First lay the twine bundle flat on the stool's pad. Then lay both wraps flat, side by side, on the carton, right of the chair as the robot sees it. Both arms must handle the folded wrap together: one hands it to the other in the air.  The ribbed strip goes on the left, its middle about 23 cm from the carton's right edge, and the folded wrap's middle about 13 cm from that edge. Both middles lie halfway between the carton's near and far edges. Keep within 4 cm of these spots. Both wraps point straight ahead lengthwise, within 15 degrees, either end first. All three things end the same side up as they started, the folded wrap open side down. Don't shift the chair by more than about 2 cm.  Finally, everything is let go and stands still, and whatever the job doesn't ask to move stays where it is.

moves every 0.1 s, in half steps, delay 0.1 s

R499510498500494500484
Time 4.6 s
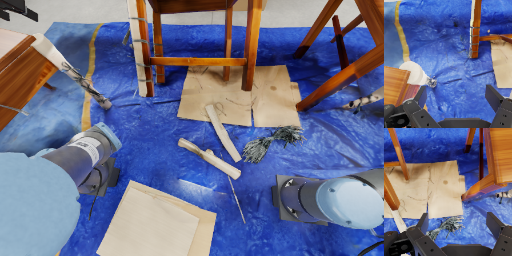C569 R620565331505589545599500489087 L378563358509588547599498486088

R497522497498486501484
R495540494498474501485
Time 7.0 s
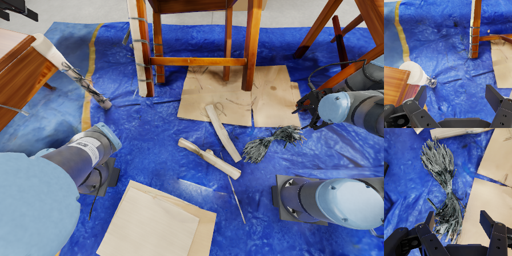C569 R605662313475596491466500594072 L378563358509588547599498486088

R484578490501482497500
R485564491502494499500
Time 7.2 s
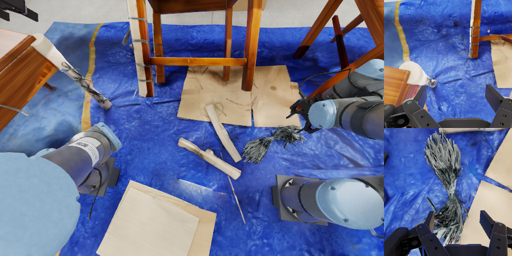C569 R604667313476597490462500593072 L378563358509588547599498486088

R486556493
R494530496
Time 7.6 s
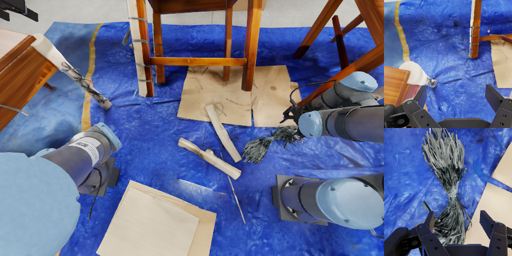C569 R602674312476597490461500592072 L378563358509588547599498486088

hold
R495520498
R489542494
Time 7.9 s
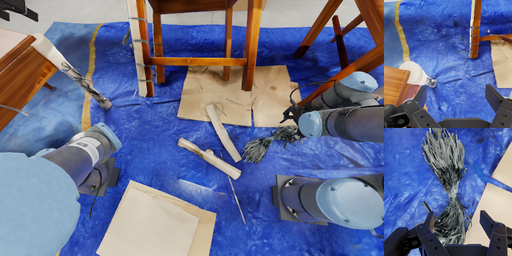C569 R602674312476597490461500592072 L378563358509588547599498486088

R480570490498498501500
R476582487
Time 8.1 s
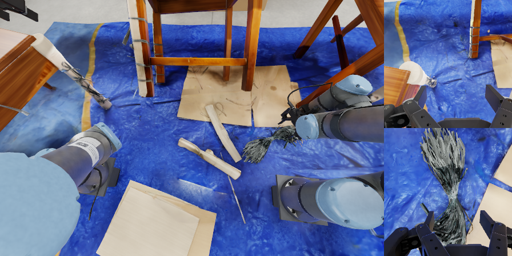C569 R601680311476597490461500592072 L378563358509588547599498486088

R476586487
R479580488
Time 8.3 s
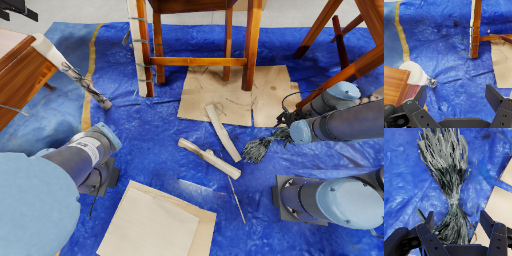C569 R599688310476597490460500592072 L378563358509588547599498486088

R483566492
R486558493
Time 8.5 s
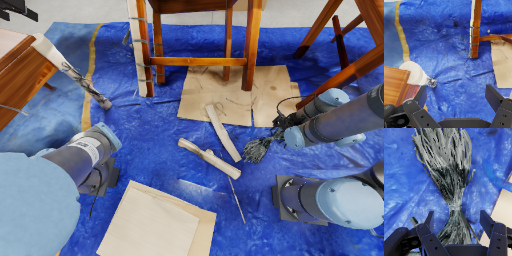C569 R597694309476597490460500592072 L378563358509588547599498486088

R489542494
R491534495
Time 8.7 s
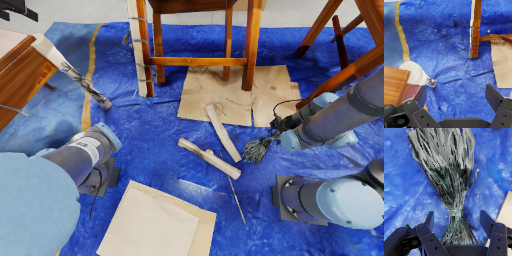C569 R596699309476597490460500592072 L378563358509588547599498486088

R496518495
R499508498
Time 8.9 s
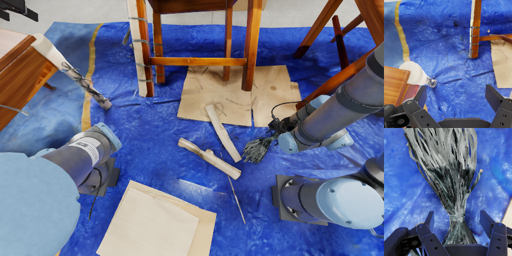C569 R595701308476596489460500592072 L378563358509588547599498486088

R500500500500500500460
R500500500500500500460
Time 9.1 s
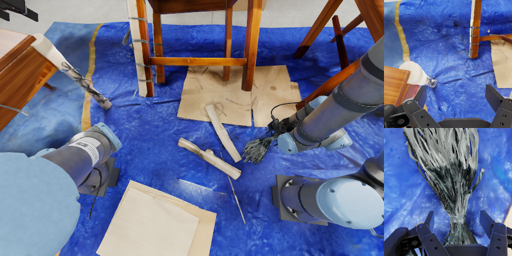C569 R595701308476596489460500592070 L378563358509588547599498486088

R498500501500500500460
R498498501500500500460
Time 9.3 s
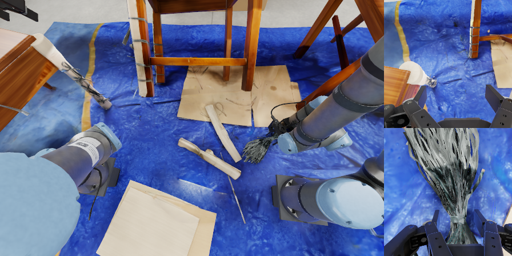C569 R595701308476596489460500592040 L378563358509588547599498486088

R500500500500500500460
R500500500500500500470
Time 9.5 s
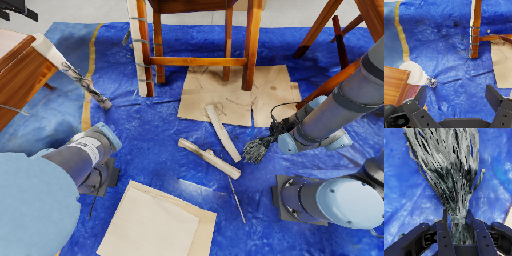C569 R595701308476596489460500592028 L378563358509588547599498486088

R500500500500500500472
R500500500500500500472
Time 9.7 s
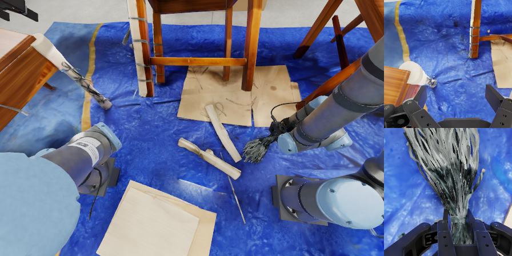C569 R595701308476596489460500592028 L378563358509588547599498486088

R500500500500500500472
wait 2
R500484500
R500468500
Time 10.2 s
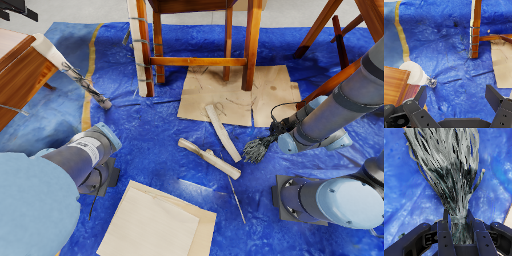C569 R595700308476596489460500592028 L378563358509588547599498486088

R496440500
R490426498
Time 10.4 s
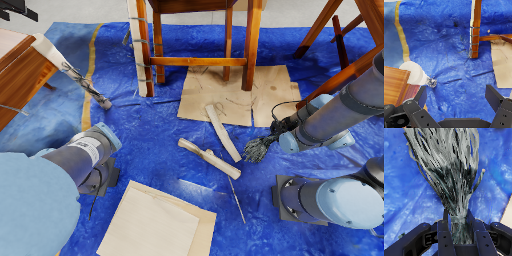C569 R595696308476596489460500592028 L378563358509588547599498486088

R464414494499502498490
R443414491
